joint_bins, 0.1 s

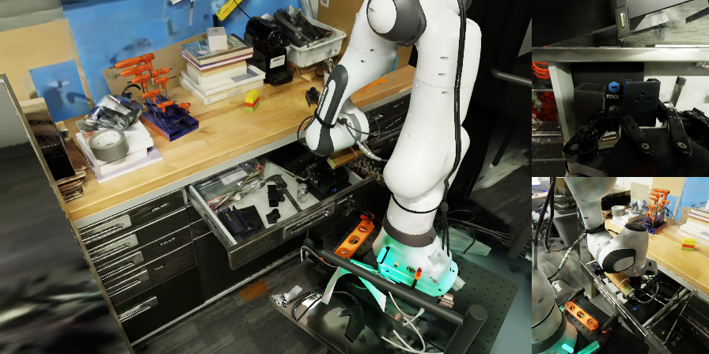R joints -2 5 -12 -166 6 172 -7, 326 -91 272, 0 0 -100, 24 97 0, 46. Camera -219 756 1162, 52 -54 -66, -73 -69 0

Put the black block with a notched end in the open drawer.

125 130 131 128 129 130 127 18
